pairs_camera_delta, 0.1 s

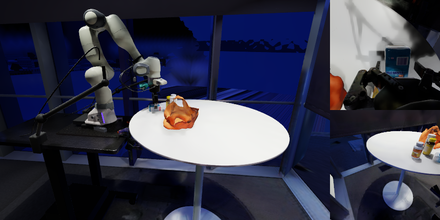R -71 -22 1290, 1 94 33, -17 -32 93, 87. Camera 435, -1 -94 -33

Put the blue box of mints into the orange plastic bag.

position x=+1 y=-1 z=-1 rotation rx=+0.1 ry=+0.1 rz=+0.0
